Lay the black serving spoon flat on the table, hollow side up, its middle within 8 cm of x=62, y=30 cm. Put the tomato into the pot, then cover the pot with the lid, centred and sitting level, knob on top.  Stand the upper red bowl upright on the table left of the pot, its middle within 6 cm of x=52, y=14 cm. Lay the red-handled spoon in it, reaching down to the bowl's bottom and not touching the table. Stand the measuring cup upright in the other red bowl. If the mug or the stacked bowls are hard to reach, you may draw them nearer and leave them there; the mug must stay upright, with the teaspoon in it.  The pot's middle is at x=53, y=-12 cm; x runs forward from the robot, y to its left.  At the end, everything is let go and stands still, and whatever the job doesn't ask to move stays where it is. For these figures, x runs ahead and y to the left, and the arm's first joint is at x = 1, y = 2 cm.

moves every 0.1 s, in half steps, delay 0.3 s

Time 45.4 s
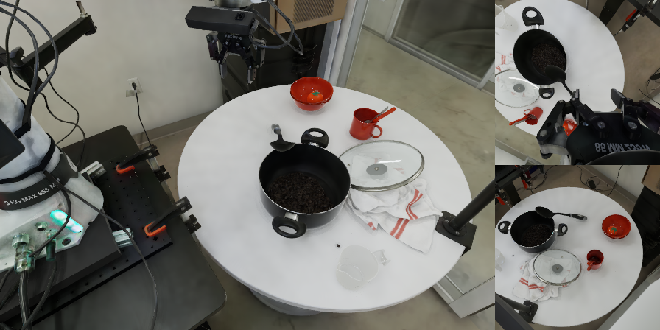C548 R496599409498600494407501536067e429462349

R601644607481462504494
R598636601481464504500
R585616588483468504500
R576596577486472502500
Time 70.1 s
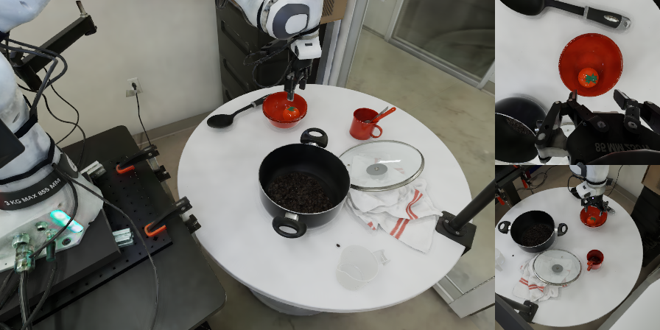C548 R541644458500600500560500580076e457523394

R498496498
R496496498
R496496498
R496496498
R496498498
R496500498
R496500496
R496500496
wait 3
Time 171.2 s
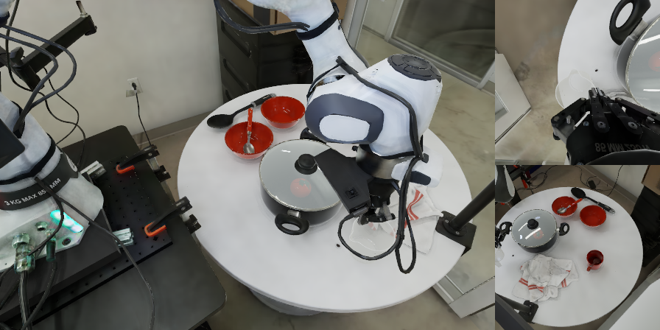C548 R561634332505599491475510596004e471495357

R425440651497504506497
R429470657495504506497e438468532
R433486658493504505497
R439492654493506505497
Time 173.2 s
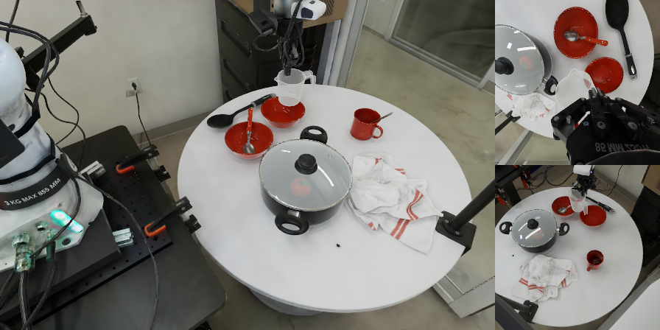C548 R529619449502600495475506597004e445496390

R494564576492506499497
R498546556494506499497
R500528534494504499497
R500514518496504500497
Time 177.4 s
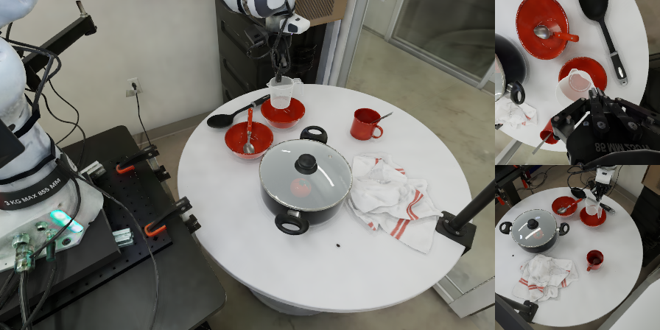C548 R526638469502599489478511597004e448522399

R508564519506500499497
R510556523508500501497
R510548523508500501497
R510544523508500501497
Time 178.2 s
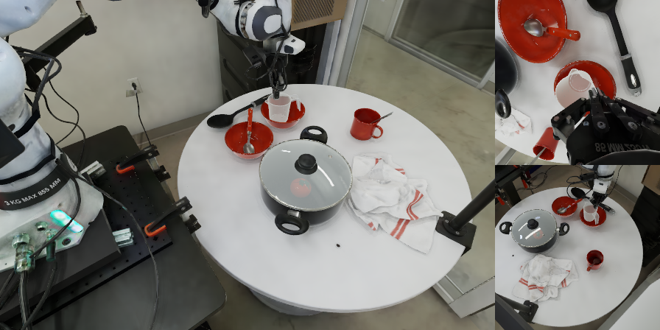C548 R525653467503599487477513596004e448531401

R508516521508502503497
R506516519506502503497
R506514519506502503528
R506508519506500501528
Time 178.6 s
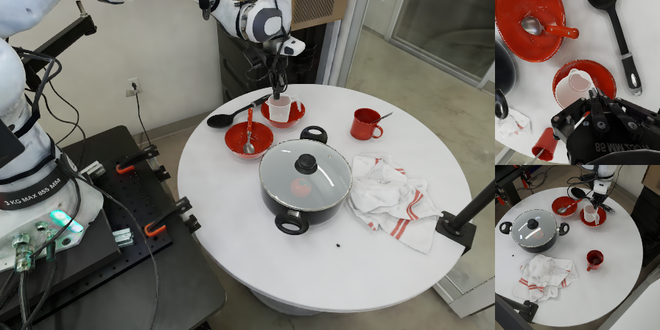C548 R525654468503599488477513596004e449532400

R505506513504500500525
R501500510502498500516
R501494508502498500507
R497490506
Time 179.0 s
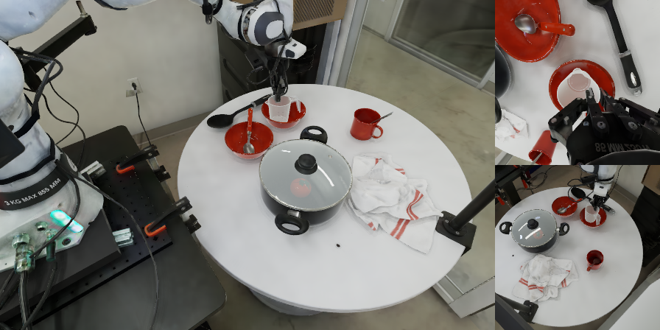C548 R526656469502599490478511597020e450535400

R498492502
R496494498
R496496496
R497496494
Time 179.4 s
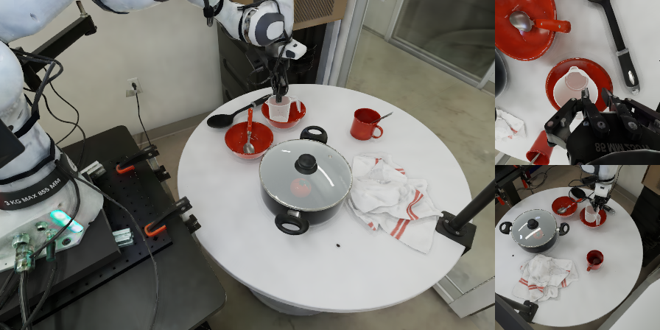C548 R526656471503600491478509597032e451536400

R497496494
R497496494
R497496494
R497496494
R497496494
R496496496
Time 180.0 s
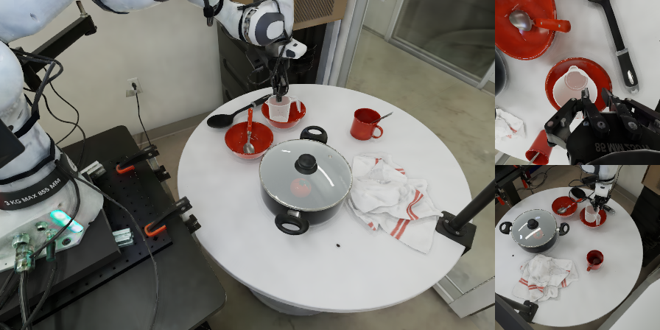C548 R526656471503600491477509597032e451536400

R496496496
R498498498
hold
hold
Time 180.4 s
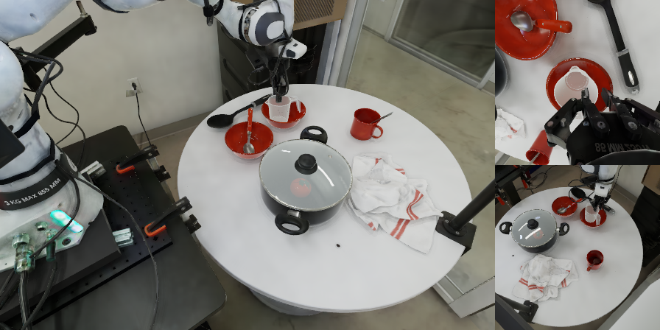C548 R526656470502600491477509597032e451536400

hold
hold
hold
hold
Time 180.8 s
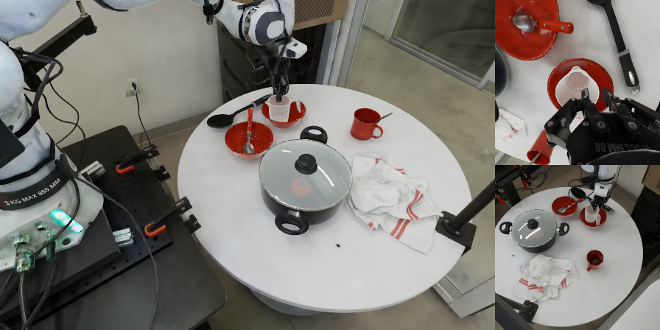C548 R526655470502600491477509597032e451535400

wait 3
R500478504
R499456506
R495420506
R492390501502500500500
R479366488506500503500
R469352473508500503500
R464364462510500503500
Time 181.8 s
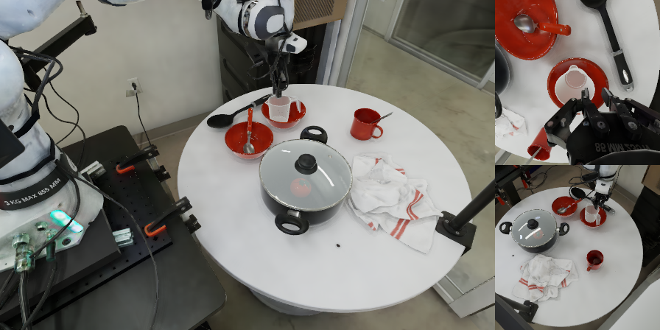C548 R526650472502600492477508597032e450531400

R462380460510500503500
R470416463508502501500
R479444468506502499500
R490474477
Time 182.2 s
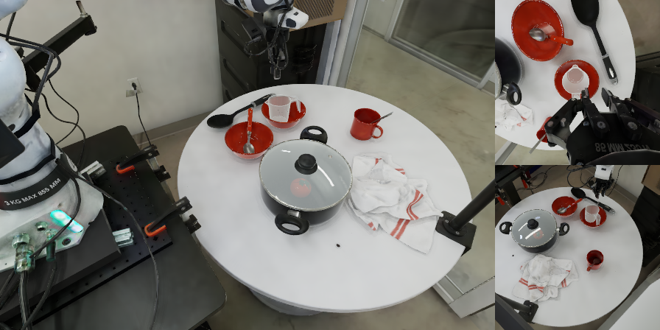C548 R523630472500600497477503597032e446514398

R500490484
R507500491
R512500497503500494500
R514498500503500494500
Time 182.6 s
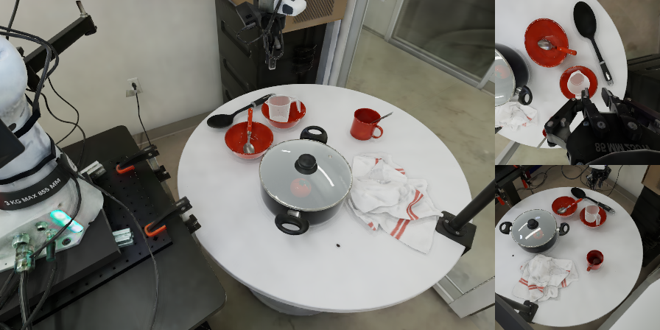C548 R518621468498600499477500597032e443502394

R516496502503500494500
R512496501
R508496501
R504498500
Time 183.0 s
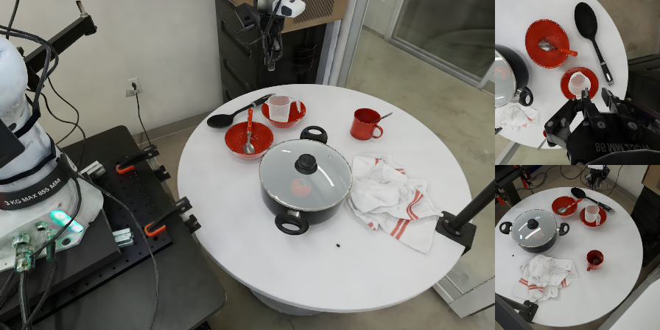C548 R518621467498600500478500597032e443501394

hold
hold
hold
R500500500500500500540
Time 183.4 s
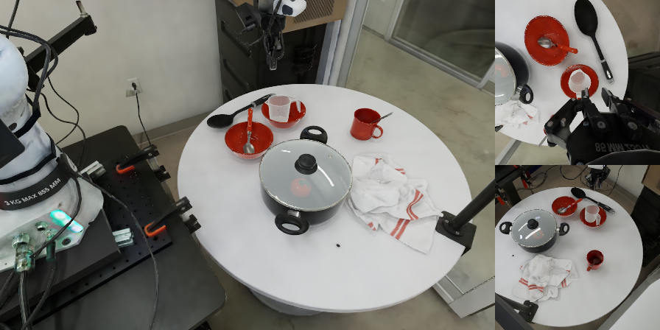C548 R519621468500600500478500597032e442501394

R500500500500500500540
R500500500500500500540
R500500500500500500540
R500500500500500500534
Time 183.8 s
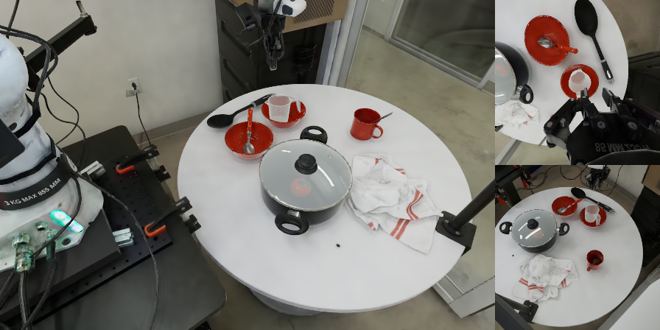C548 R519621468500600500478500597040e442501394

R500500500500500500526
R500500500500500500517
R500500500500500500508
hold
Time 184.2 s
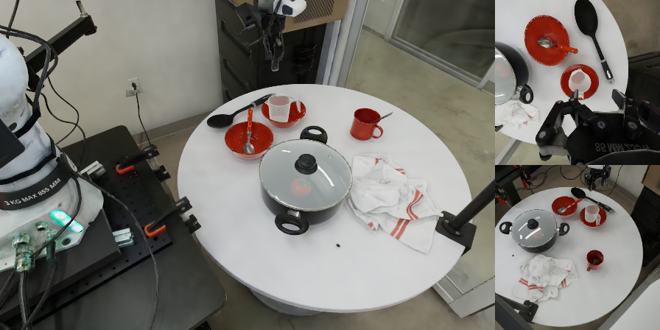C548 R519621468500600500478500597075e442501394

hold
hold
hold
hold
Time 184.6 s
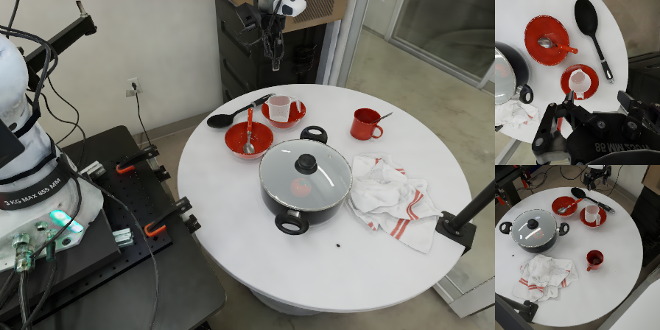C548 R519621468500600500478500597088e442501394

hold
hold
hold
hold
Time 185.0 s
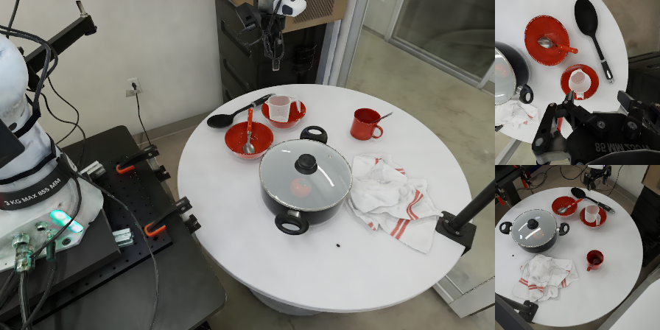C548 R519621468500600500478500597088e442501394

hold
hold
hold
hold
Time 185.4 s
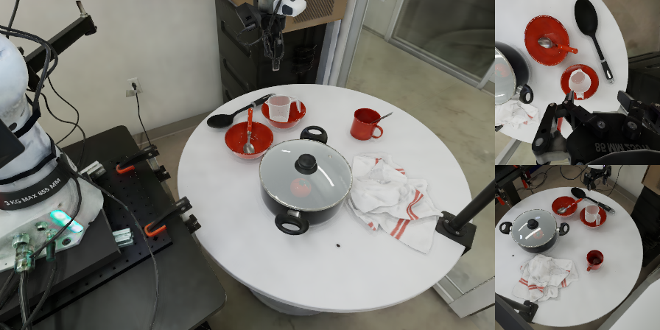C548 R519621468500600500478500597088e442501394

hold
hold
hold
hold
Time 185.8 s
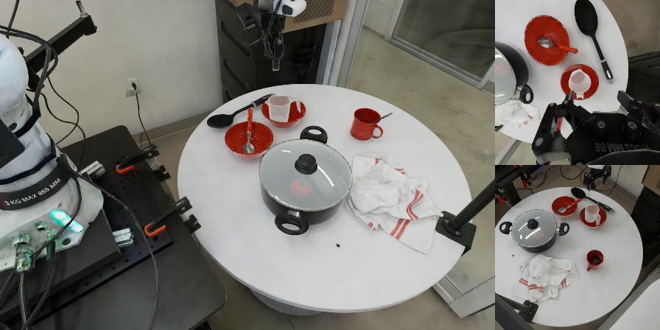C548 R519621468500600500478500597088e442501394

done
